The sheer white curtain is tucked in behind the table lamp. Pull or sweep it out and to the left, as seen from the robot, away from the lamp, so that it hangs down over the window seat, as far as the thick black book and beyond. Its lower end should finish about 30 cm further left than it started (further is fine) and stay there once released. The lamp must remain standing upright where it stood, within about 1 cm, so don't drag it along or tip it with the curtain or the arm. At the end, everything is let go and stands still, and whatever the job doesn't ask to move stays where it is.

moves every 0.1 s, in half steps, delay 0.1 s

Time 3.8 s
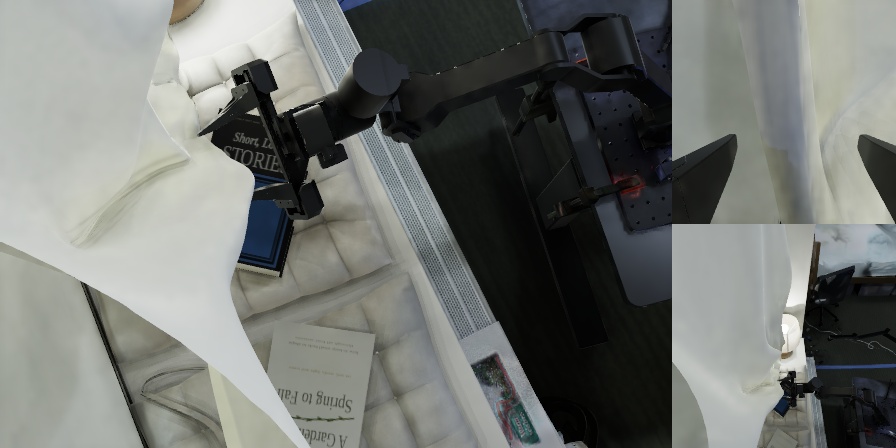C576 R463717316417472452466457583070

R494492493500500500460
R496494494500500500460
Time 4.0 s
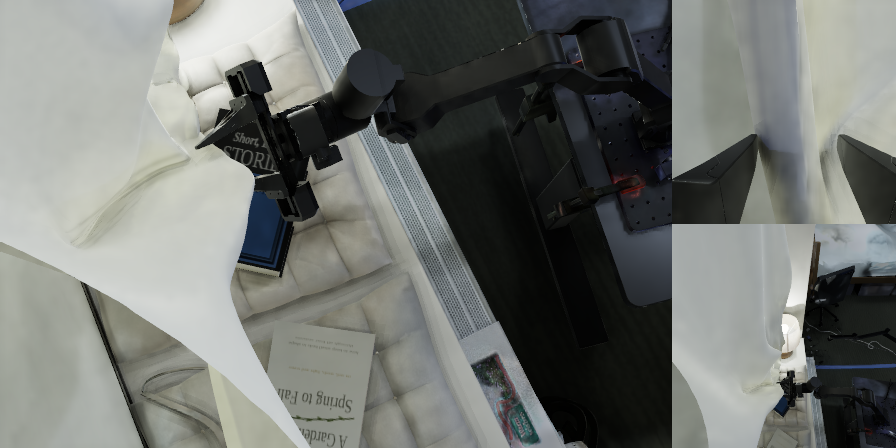C576 R462716315417473452466457583047

R498498499500500500460
R499498502499500502460
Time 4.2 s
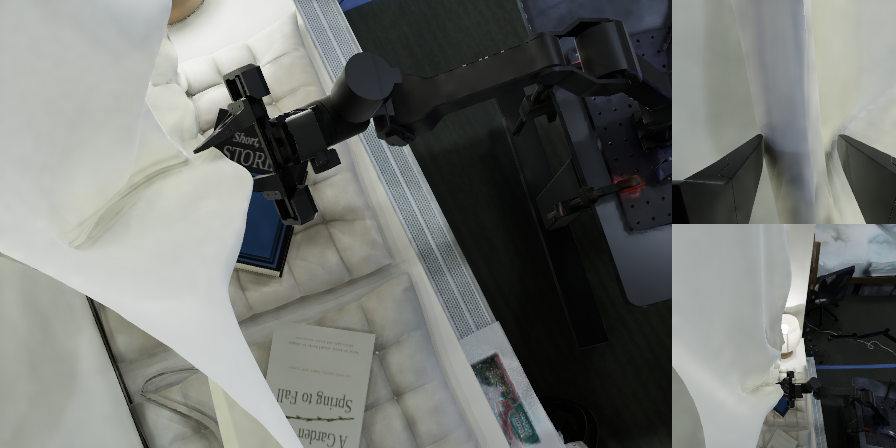C576 R462716314417473452466457583040

R499498502499500502460
R500496500500500500461
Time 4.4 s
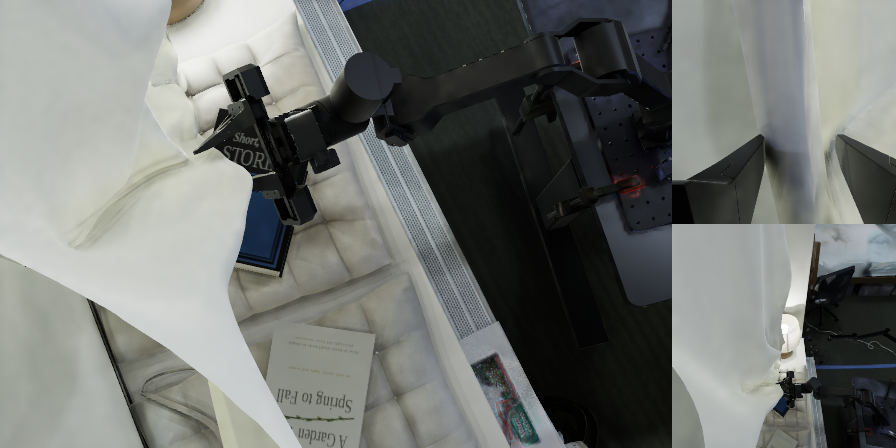C576 R462716314417472452466457583039

R500498500500500500461
R502494484
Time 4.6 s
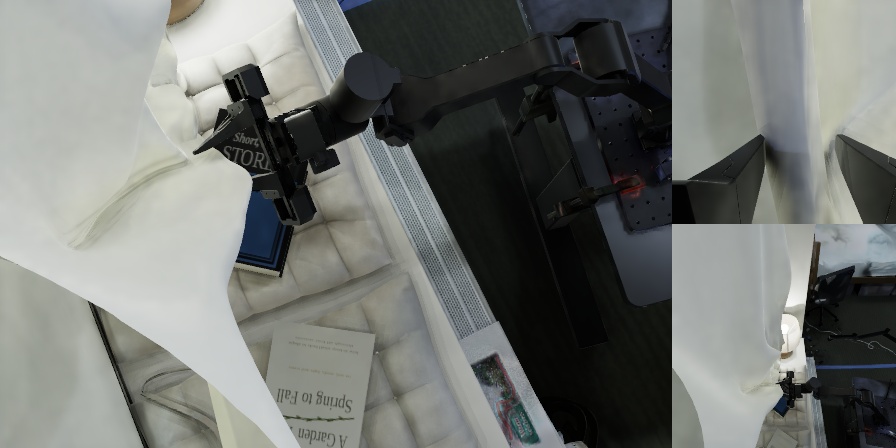C576 R462716314417473452466457583039

R505480441494500500490
R516460381487500499490
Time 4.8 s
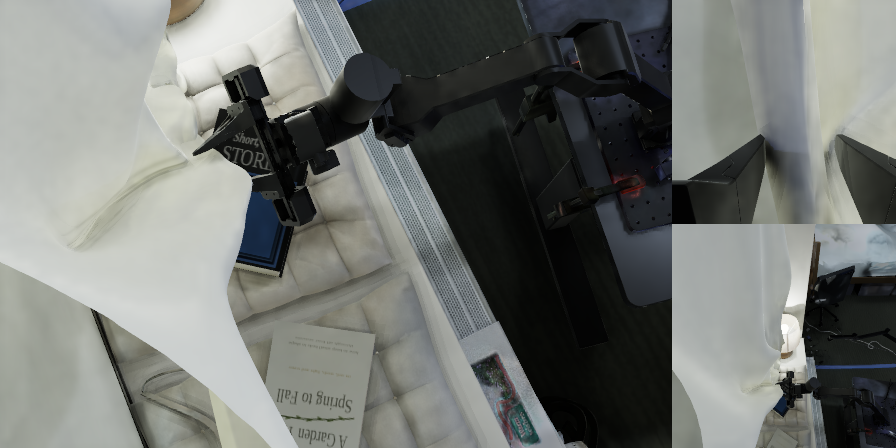C576 R462715311417473452466457584038

R536446333484500496490
R562434307483500495490
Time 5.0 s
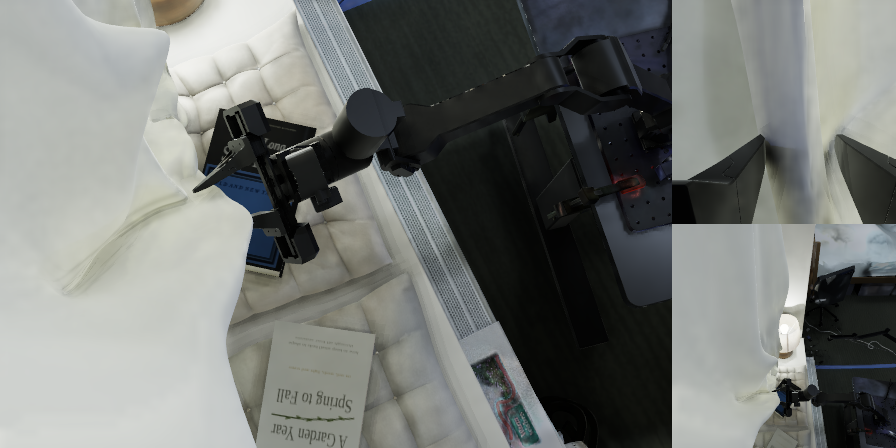C576 R464712293416473453465462585038

R587430304483502495490
R606434316483500493490
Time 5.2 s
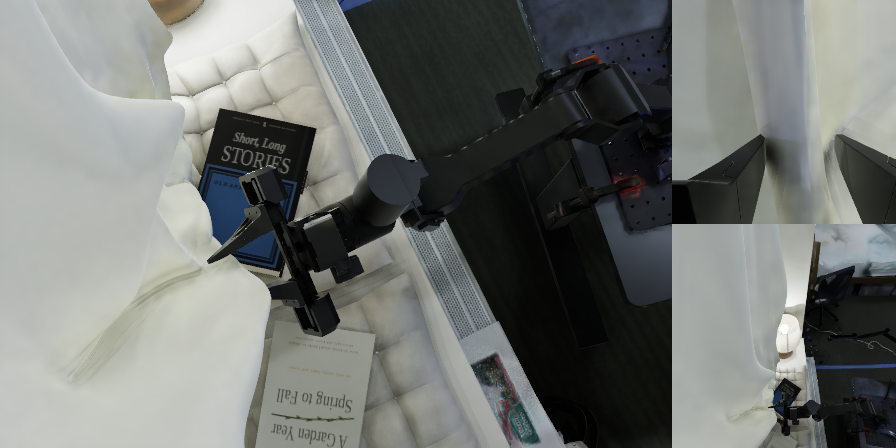C576 R472706272415472455464467587038

R612442345485500494490
R597456386490502494490
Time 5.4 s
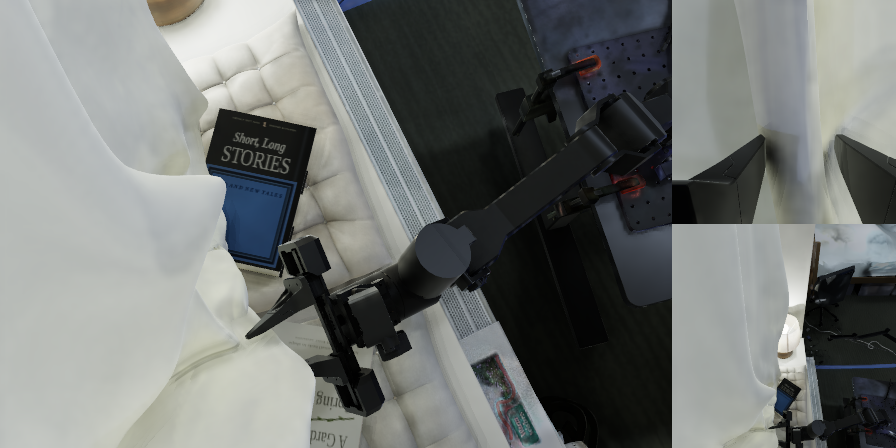C576 R484700255415471456464472589038

R562476435493502495490
R525492476
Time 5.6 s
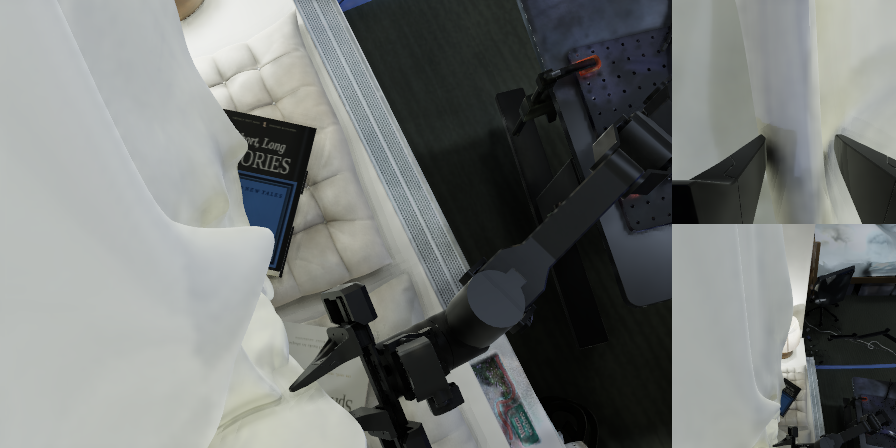C576 R492695246414471457464474590037

hold
R496504500
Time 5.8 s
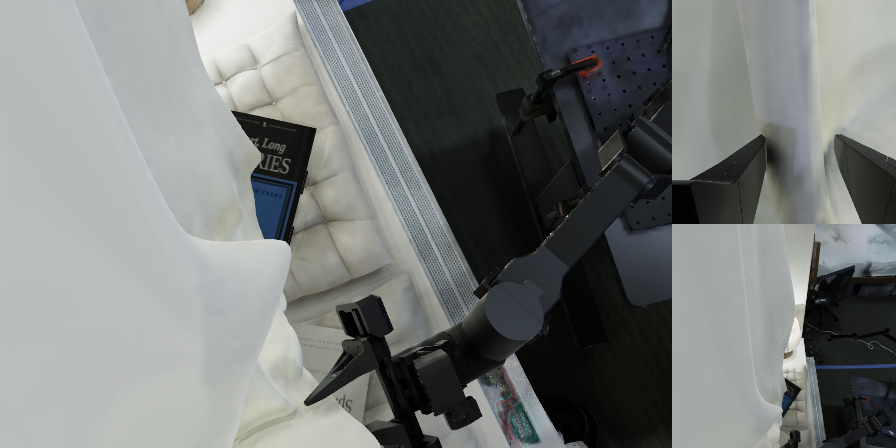C576 R493695246414471457464475590037

hold
R498504499
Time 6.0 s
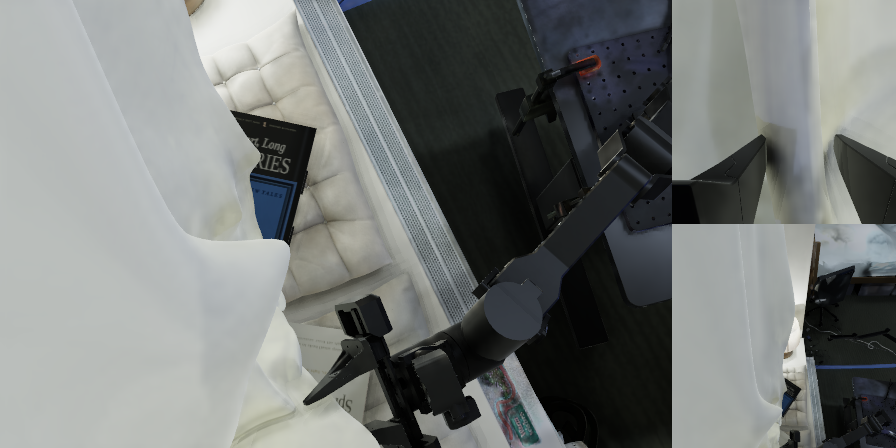C576 R492695246414471457464474590037

hold
hold
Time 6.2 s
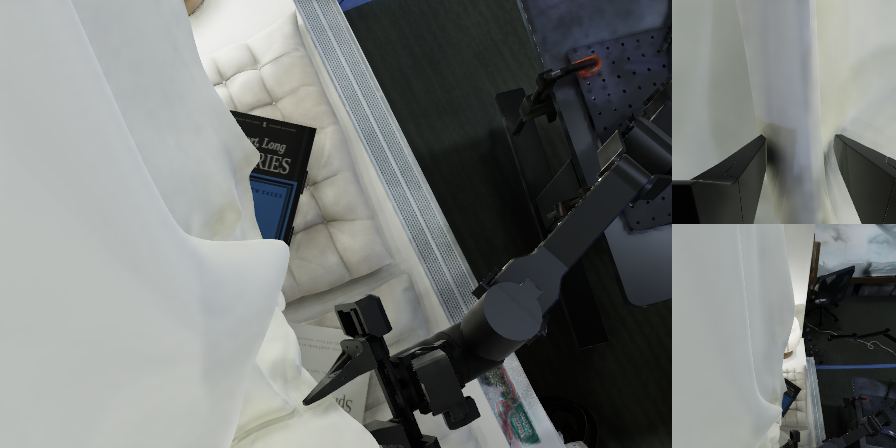C576 R492695246414471457464474590037

R500502500500500500540
R502498501500500500540
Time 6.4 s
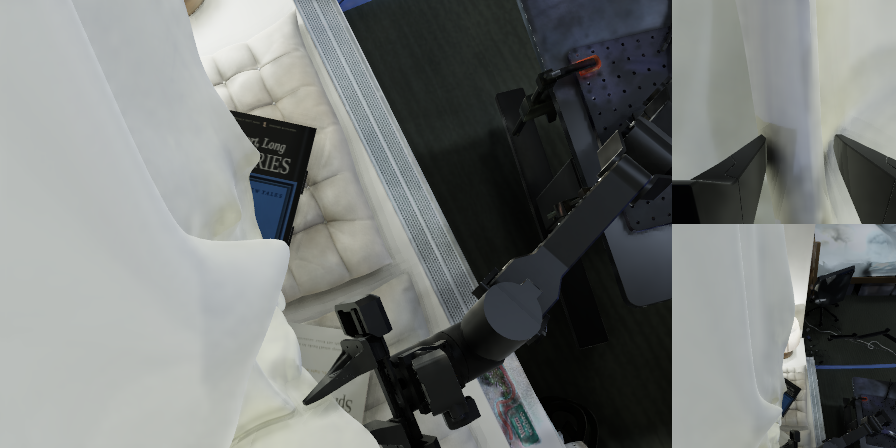C576 R492695246414471458464474590039

R506496502500500500540
R513490501500498500525
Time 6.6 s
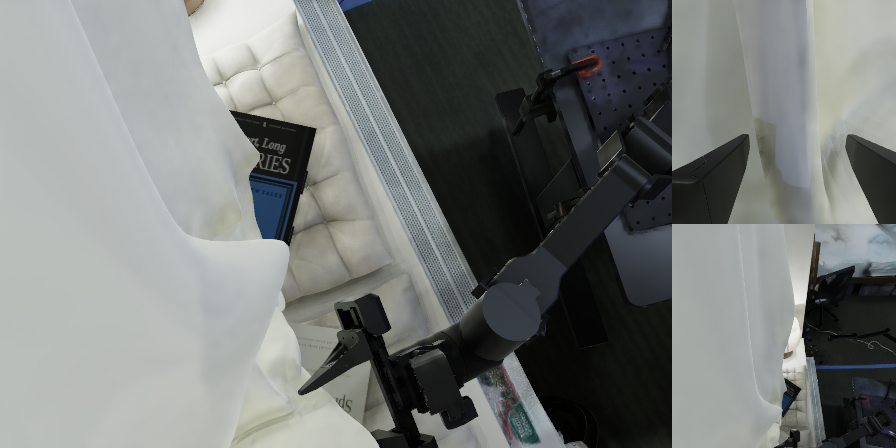C576 R492696247413472459465474590081

R531472508500498500505
R549456513
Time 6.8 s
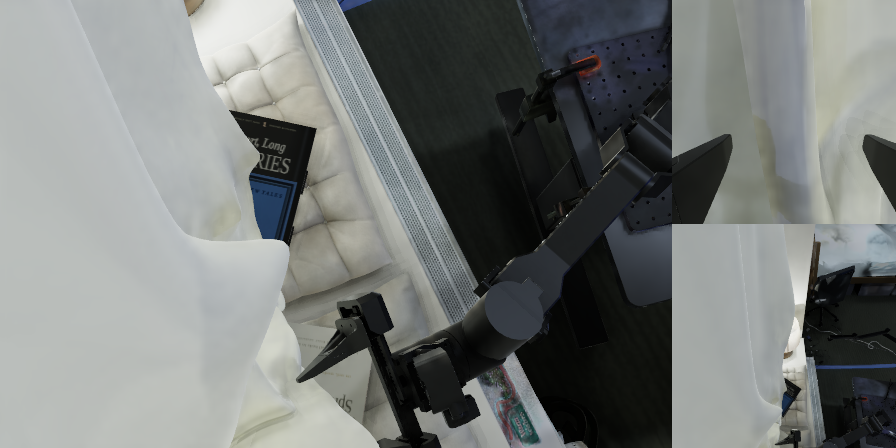C576 R494695247414472458465474590085

R567442517
R574434520
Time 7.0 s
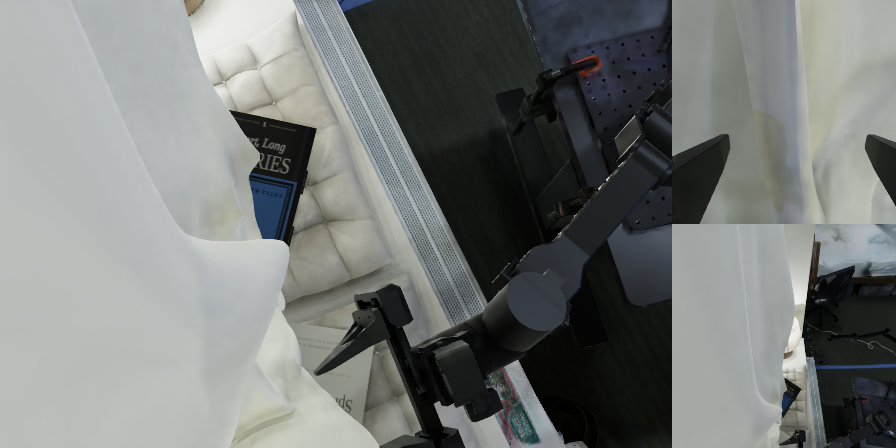C576 R500689249414472458465474590085

R569440517
R557452515
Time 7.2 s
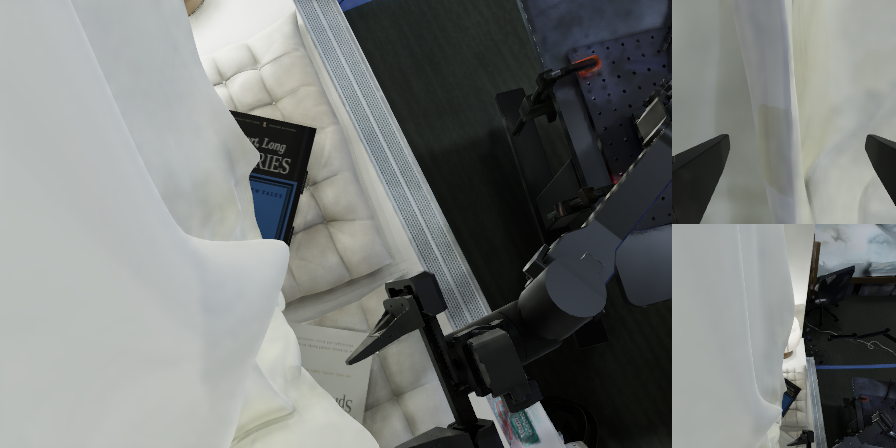C576 R508682250414471458464474590085

R531474508
R510490502
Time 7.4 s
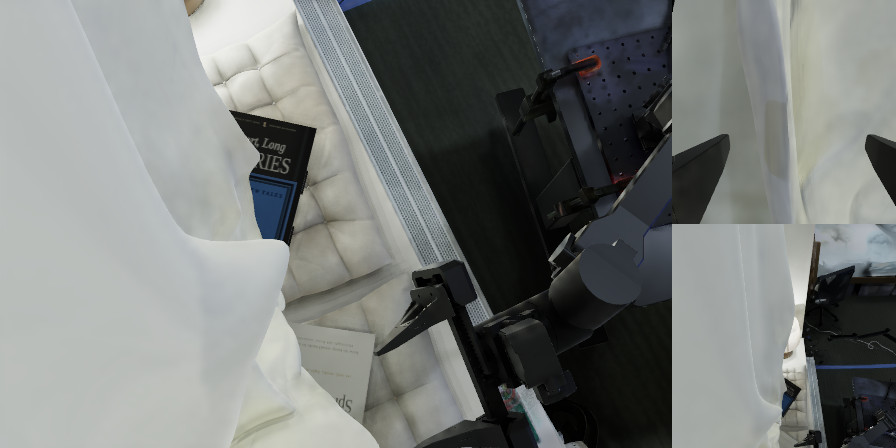C576 R511679251414471458465474590085

hold
hold
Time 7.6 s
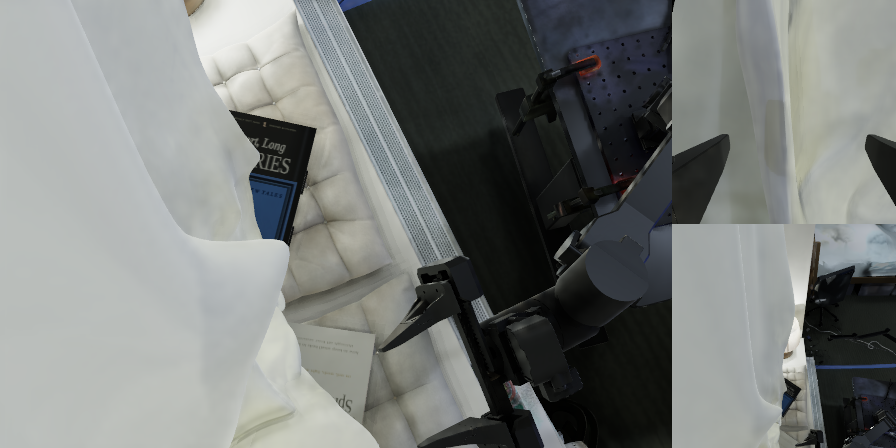C576 R511679251414472458465474590085

R504496500
R504496500
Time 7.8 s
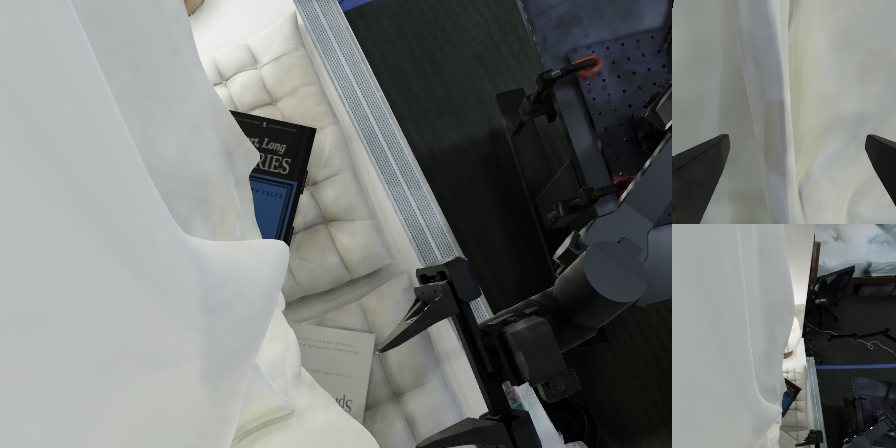C576 R511679251414472458465474590085

hold
hold
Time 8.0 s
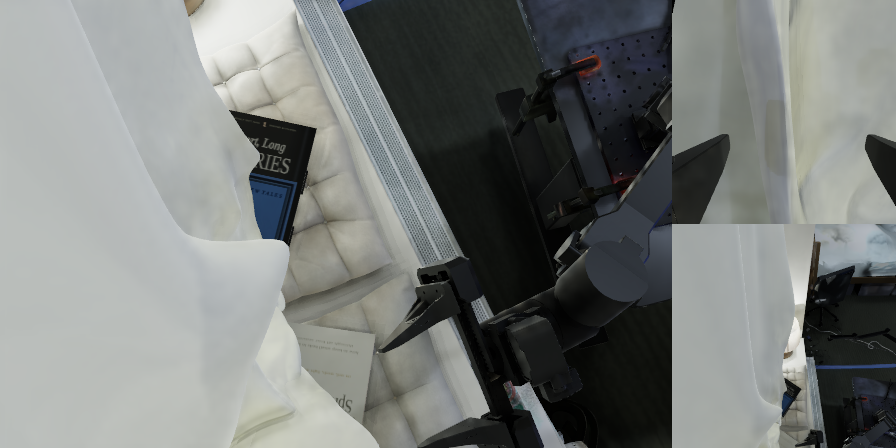C576 R511679251414471458465474590085

hold
hold
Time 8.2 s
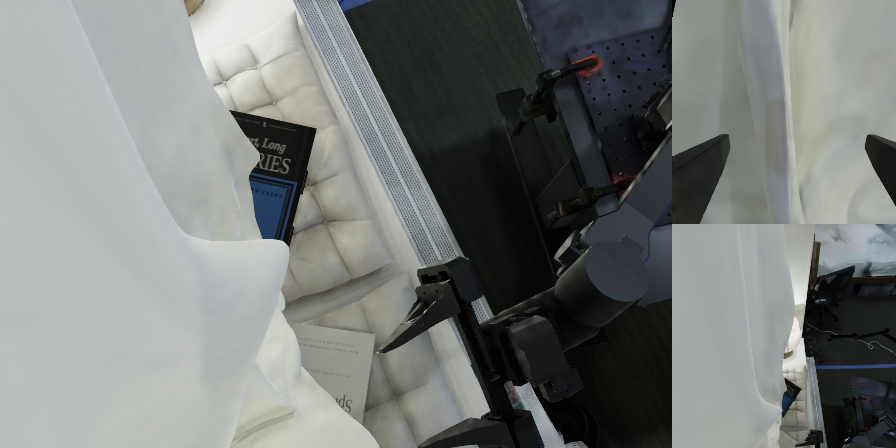C576 R511679251414471458465474590085

hold
hold
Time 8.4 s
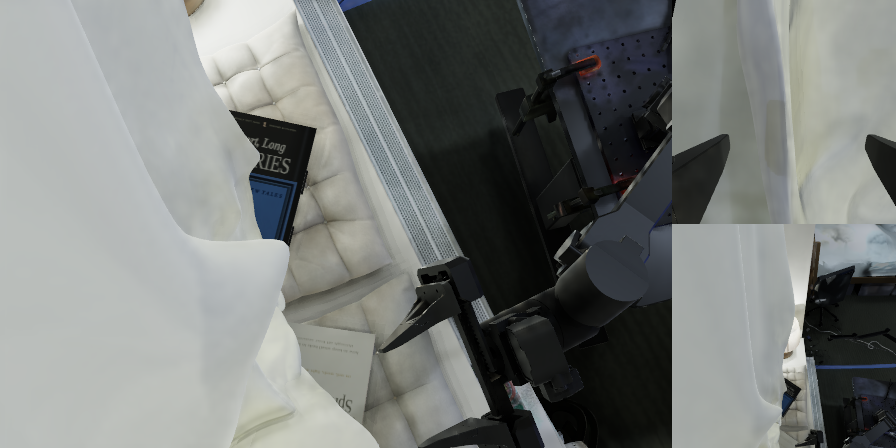C576 R511679251414471458465474590085

hold
hold
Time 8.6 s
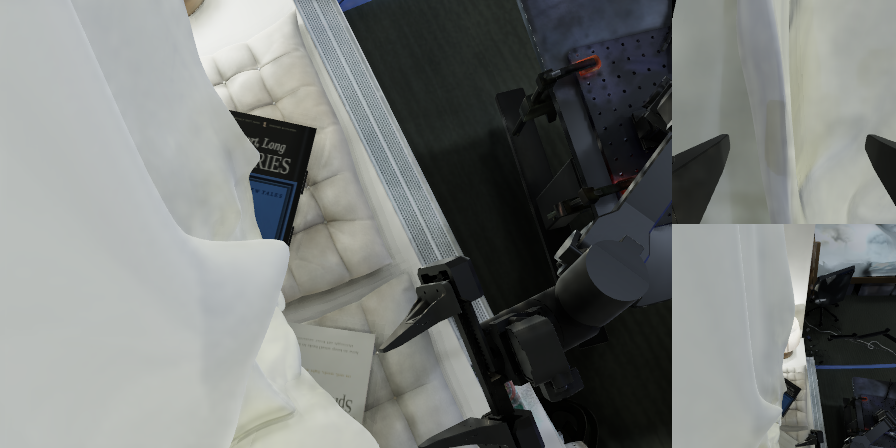C576 R511679251414471458465474590085

hold
hold
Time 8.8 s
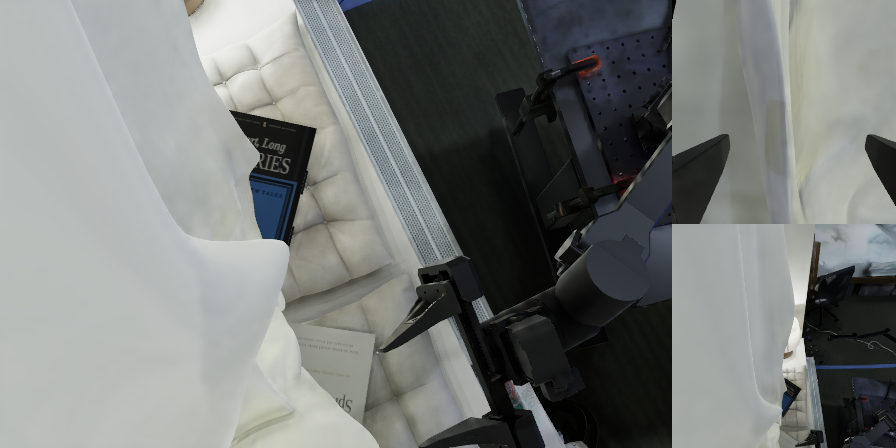C576 R511679251414471458465474590085

hold
hold
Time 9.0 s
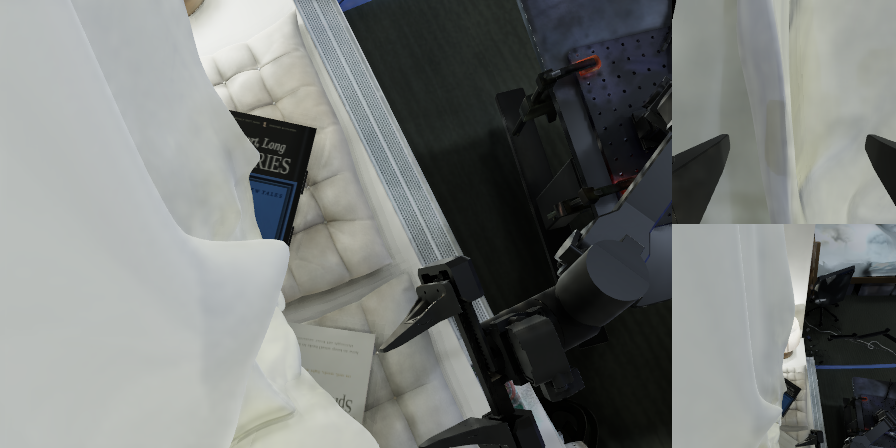C576 R511679251414471458465474590085

hold
hold
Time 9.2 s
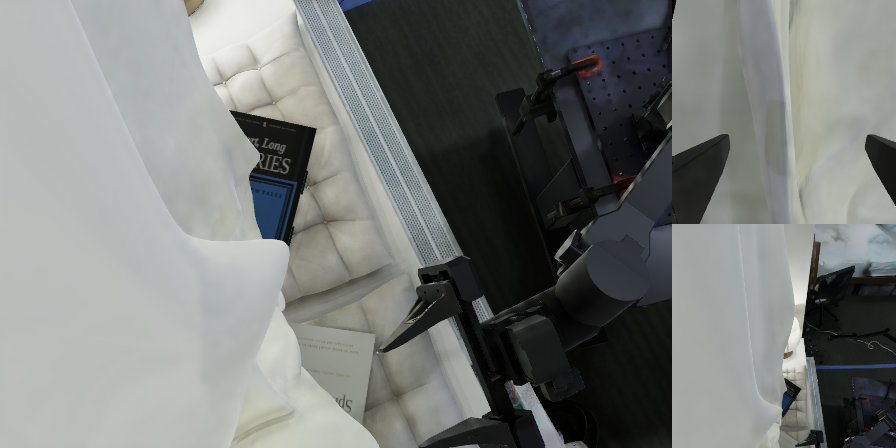C576 R511679251414471458465474590085

done
